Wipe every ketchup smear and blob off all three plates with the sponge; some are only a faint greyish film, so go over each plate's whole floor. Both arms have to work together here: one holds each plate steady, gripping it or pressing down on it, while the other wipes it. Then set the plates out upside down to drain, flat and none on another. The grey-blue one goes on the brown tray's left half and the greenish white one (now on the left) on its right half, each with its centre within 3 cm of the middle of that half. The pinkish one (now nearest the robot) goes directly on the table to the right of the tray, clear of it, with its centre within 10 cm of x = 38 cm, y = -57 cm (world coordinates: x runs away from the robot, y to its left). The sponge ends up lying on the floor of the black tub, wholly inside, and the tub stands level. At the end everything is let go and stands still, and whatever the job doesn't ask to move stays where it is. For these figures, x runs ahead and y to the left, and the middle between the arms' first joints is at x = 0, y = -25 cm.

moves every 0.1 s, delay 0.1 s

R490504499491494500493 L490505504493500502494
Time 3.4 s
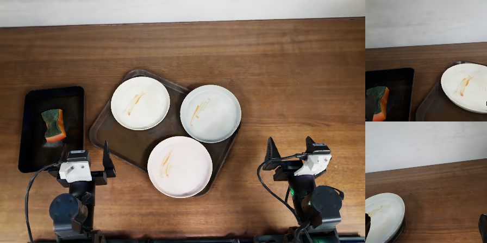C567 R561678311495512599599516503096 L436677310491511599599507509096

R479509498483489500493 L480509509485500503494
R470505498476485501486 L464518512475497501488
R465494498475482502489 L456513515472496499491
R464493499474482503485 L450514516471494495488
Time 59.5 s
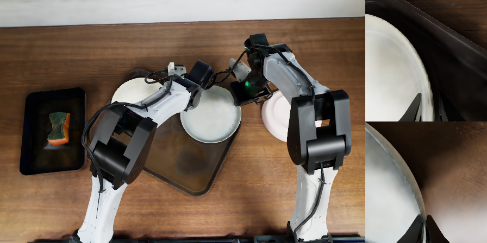C567 R536715352477597498590522537004 L483719360464583543593531518013

L502497502501500500493
L502497503501500500495
L502497503501500500495
L502497503
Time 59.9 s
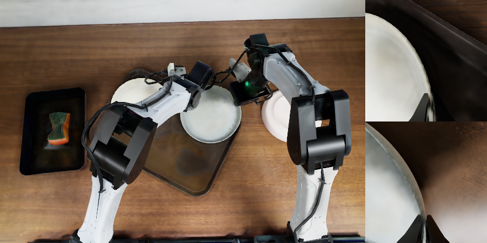C567 R536715352477597498590522537004 L482719360464583543593531518004

L502497503
L504488507503500498504
L506478511505500497500
R500499498 L502472503503499497500
R500499497499500500500 L497466495500498498500
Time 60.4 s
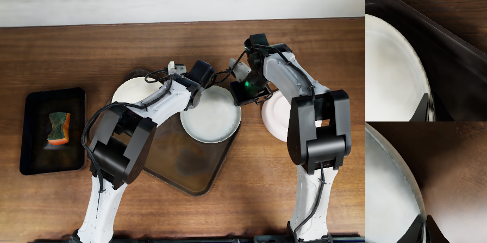C567 R536715352477597498590522537004 L483718361465583543594530519004

R500483498500499499500 L489456494505492490500
R499467499501498499500 L484444500513485481500
R488458507513489500500 L471440498518479475500
R475453517526481502500 L462446493518476474500
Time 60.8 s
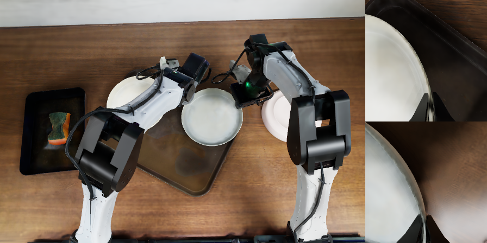C567 R536712350480598494590521538004 L478704359471584546594515532004

R464449513533474503500 L458451487517476473500
R461446503534471502500 L458453485516477473500
R462450498534470500500 L457450485518478473500
R464453496533470499500 L458449487520479473500
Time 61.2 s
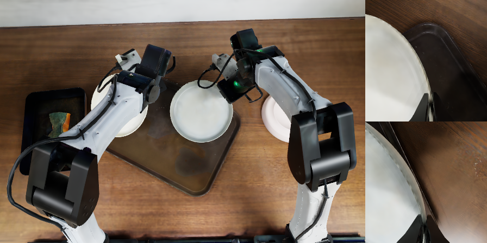C567 R523701355475594523575504566004 L462687357480580556581481556004

R465455495533471498500 L458452486521480474500
R465454495533472497500 L458456486522481474500
R464452494534473497500 L457462485523483474500
R463451494535474496500 L456466484523484474500
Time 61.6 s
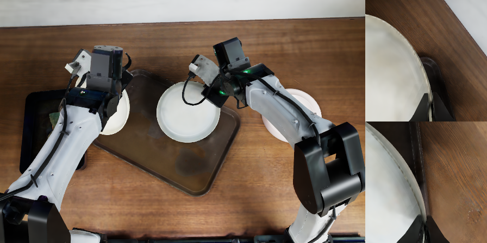C567 R509692355467583545553477582004 L445670354485567573556445562004

R464451493537476496500 L456470483524487475500
R464452493537477496500 L457473484526488476500
R465453492538478496500 L456478483528491478500
R466453492538480496500 L456482481529493479500
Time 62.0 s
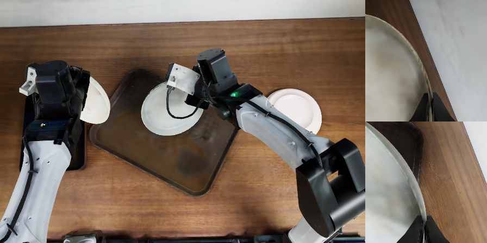C567 R494681354453562563531444577004 L425658350481543588528416546004

R466455491539482496500 L454494479528494482500
R465455490540483496500 L454502478526495485500
R465459490541485497500 L462517479516495488500
R465466490542487497500 L470526483507495491500
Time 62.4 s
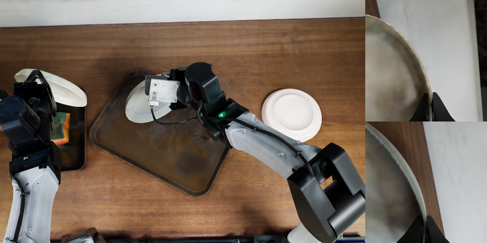C567 R479668353439530574519415550004 L405654343472514595510402518004

R464486490540490496500 L486523491501499493500
R464506489538492495500 L497516496499501496500
R464521490535495494500 L504506499500503499500
R464526492533497495500 L505504499500503500500
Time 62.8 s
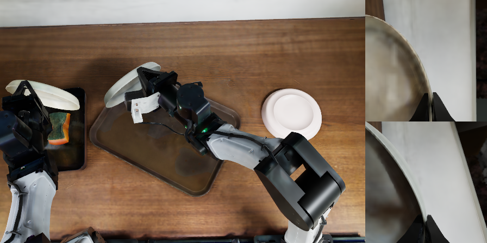C567 R465664350430493572518402508004 L400659342469515594504402517004

R470529495522498495500 L504504499500503500500
R474523499514499495500 L504504499500503500500
R485498502510500499500 L503504499
R492483503508500502500 L502503499
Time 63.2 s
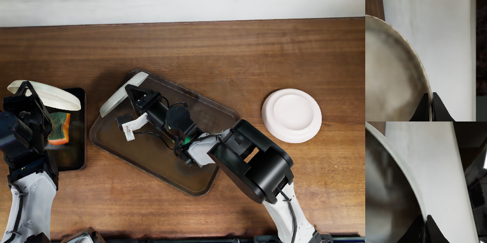C567 R456679349427488568511401494004 L401660341471515595504402517004

R498482502506501502500
R499482502505501503500
R499482502505501503500
R498482502504500503500
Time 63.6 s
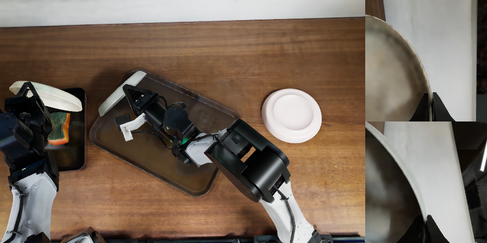C567 R456679349427487567510401492004 L402660341472515595504402517004

R498484502503500503500
R499487501503500503500
R500491500
R500494500
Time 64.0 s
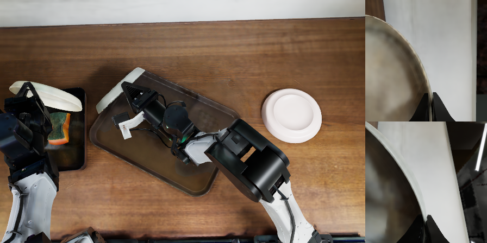C567 R456676349428483567512401489004 L402660341472515595504402517004

R500497500
R500497500
R500497500
R500497500
R500498500
R500498500
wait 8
R500504500
R499509500
R499516501
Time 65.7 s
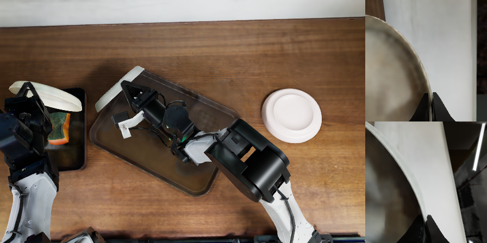C567 R456674349428481567514402487004 L402660341472515595504402517004

R498525501
R500529499496500496508
R503526497495500495500
R511526490492500492514
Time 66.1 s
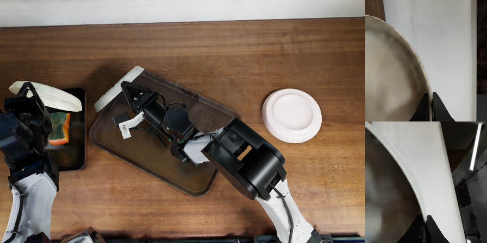C567 R456676349428480567515402487004 L402660341472515595504402517004

R518533483489500488510
R524536478485500484520
R525529477485500483514
R526529477484500482517
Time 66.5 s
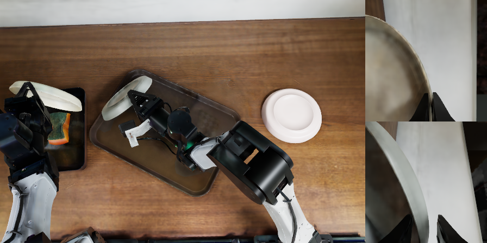C567 R461686344427501568499400501029 L402660341472515595504402517004

R525532477484500482510
R520528483485500483511
R514522488487500484506
R512530490486500483509
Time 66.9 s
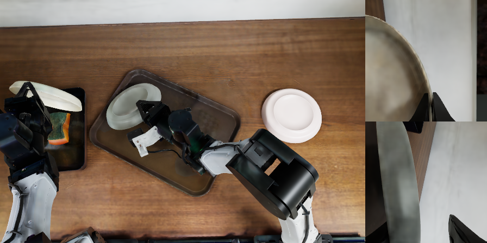C567 R466695339430529565479404520044 L402660341472515595504402517004

R512538491485500482506
R508533494487500485508
R505525497489501487505
R502521500491501489507
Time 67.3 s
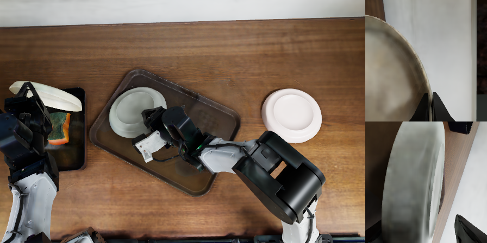C567 R469706336437552558462415536055 L402660341472515595504402517004

R502522500491500490505
R506523495492500490506
R511527489491500490500
R517524485494500493500 L499500500499499500500
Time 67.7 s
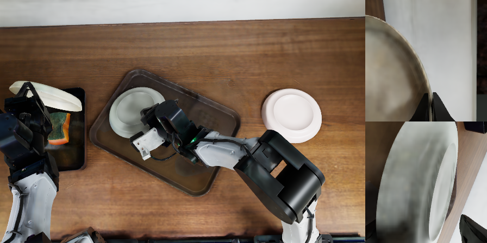C567 R470709336442561554456421542063 L402660341472515595504402517004

R519517483497500496500 L498501499
R525517477495501497500 L516500498500500500500
R529515474493502496500 L534498497501502501500
R527493481489509501500 L555497495503505501500
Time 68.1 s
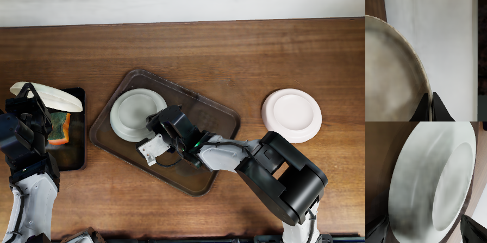C567 R474712331444564552454423544063 L406661341473516595505402518004

R526477487486515505500 L565494495505506501500
R540471487485522509500 L568496494506506500500
R553473483485527512500 L568496495507506499500
R570485478482530511509 L567498495507506497500
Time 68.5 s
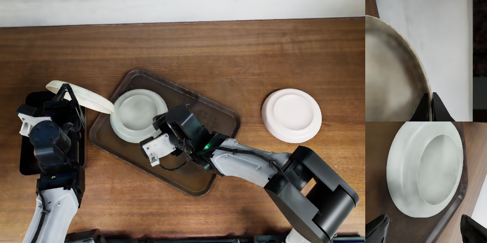C567 R482698327446564554468425558063 L432660340487509599510401510004

R579493475481532510509 L567500495506506496500
R582497473481532510510 L568503495505507495500
R583496472481532511506 L569507496504508495500
R581495472481531512508 L571510496502509494500
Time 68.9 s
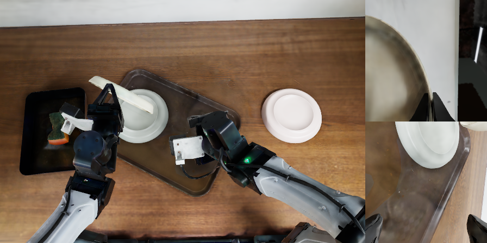C567 R508690319457568559497433574077 L459658338502499600507400499004

R577494471481530513505 L573511496501510494500
R571493472483528513507 L574513496501510494500
R566492474485526514505 L575511498502511493500
R553494483490521512505 L574511500502511493500
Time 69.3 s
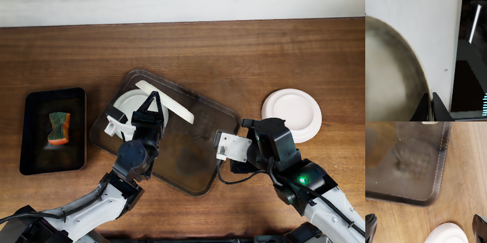C567 R535682312470571564532444577087 L486664336519497598502400497004

R540494492495517509500 L574513500501511494500
R519500496496509506500 L560514500499509496500
R506504496495503504500 L546513500499508498500
R499506496495500503500 L526503501500504497500
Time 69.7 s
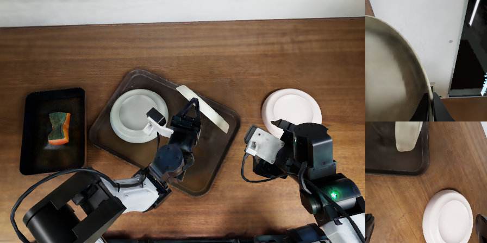C567 R545679311476570568546447571089 L506672335530498595501400498004

R499506496495500503500 L515497501500502497500
R499507496495500502500 L510492501501501496500
R499507496495500502500 L508492501501501496500
R499505497497500502500 L508493501501501497500
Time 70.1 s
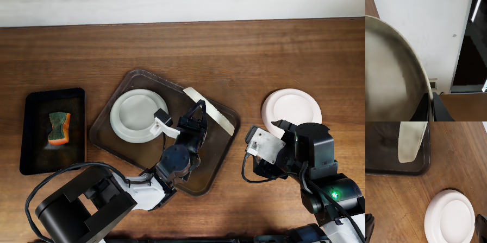C567 R545679310475570566546449572089 L508673335531499595501400498004

R499503498 L508493501501501497500
R500503499 L507495501
R500503499 L504498501
R500503499
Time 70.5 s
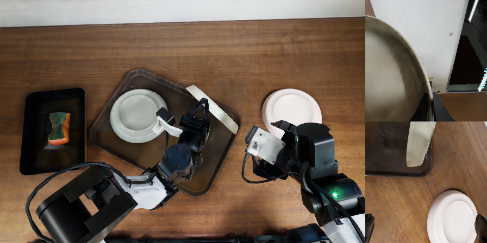C567 R545679310473570566547450573089 L510671335532497595498400497004

R500502499
R500502499
R500502499
R501503499
R500503499
R500503499
R501503499 L498510498
R501503499 L496520496
R500503499 L497524497
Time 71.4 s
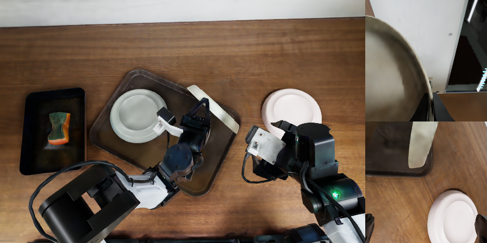C567 R545679310473570566547450573089 L510672336532495595496400496004

R500503499 L499527498499500502500
R501503499 L495522495497500503508
R501503500 L491518492496500505500
R500502500 L482516485494500507514
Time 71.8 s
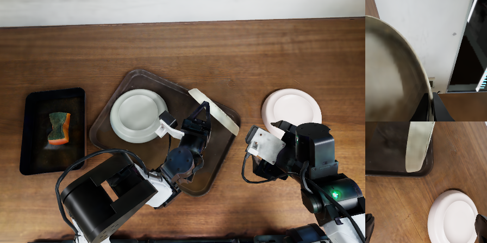C567 R545679310473571566547450573089 L510678335532497595498400497004

R500501500 L476516480493500508509
L470519476490500511517
L468520475489500513512
L467523474487500514519
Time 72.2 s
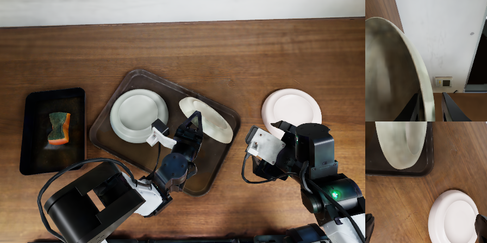C567 R545679310473571566547450573089 L503686329532513594512401509027

L467527473486500515513
L474524479488500514513
L480519485489500512507
L484528489488500514510
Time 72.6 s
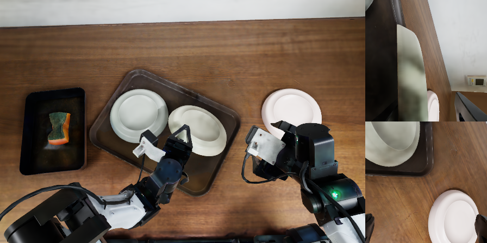C567 R545679310473571566547450573089 L495695322528534590530408525045

L485536490487499515508
L489534494488499513509
L492529497490499511506
L495523500492499509508
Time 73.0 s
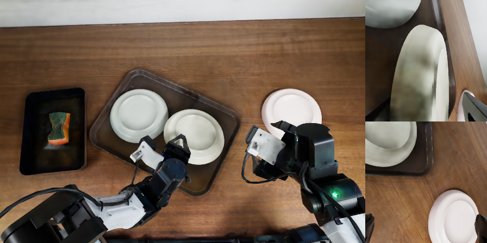C567 R545679310473571566547450573089 L492707319521551584545419538058

L495523500492499510505
L488519494493499507500
L482513488496499505500
L476510482497500504500
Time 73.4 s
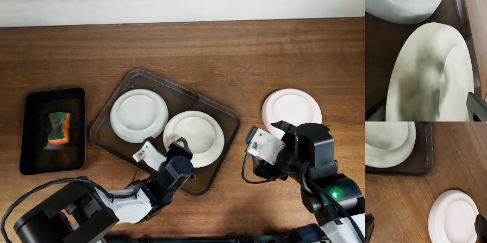C567 R545679310473571566547450573089 L491712318516558580552426544063

L470510477497500505500
L475498482498502508500
L480489487498504511500
L479472486500509517500
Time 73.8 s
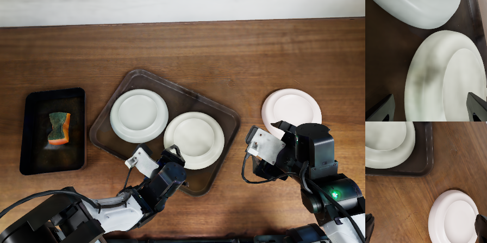C567 R545679310473571566547450573089 L484713312513563577557432546063

L477460484501513523500
L477444479506518525520
L477437474510521526520
L486443479512518516516
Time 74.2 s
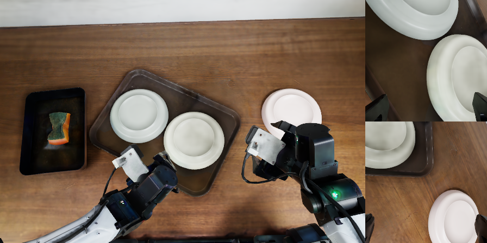C567 R545679310473571565547450573089 L475699302508567573580452535082

L497450488513514506508
L500470496509508503500
L498488498505504503500
L496498500502501504500
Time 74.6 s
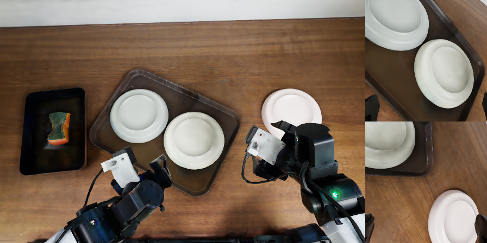C567 R545679310473571566547450573089 L475686299516559579584450520089

L496499500501500503500
L496499501
L497499501
L498499501
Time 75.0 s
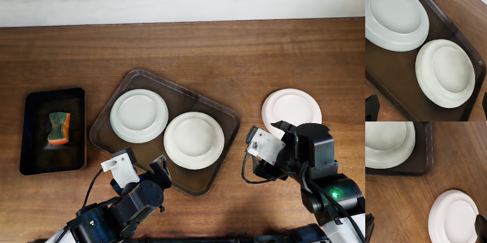C567 R545679310473571565547450573089 L475686299516560579585451520089

L498499501
hold
hold
hold
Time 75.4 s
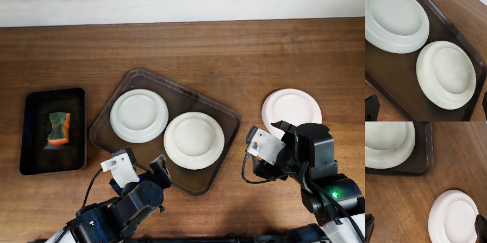C567 R545679310473571565547450573089 L475686299515559579585452520089

hold
hold
hold
hold
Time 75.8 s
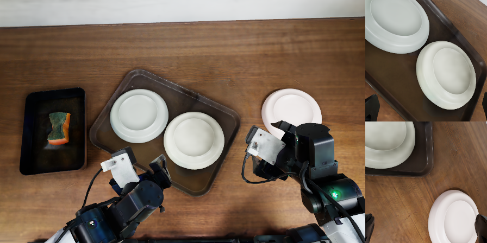C567 R545679310473571565547450573089 L475686299515559579585452520089

hold
hold
hold
hold
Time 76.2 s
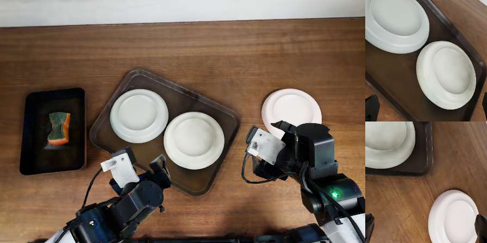C567 R545679310473571565547450573089 L475686299515559579586452520089

hold
hold
hold
hold
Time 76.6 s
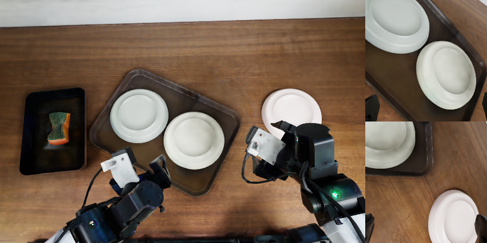C567 R545679310473571565547450573089 L475686299515559579586452520089

done
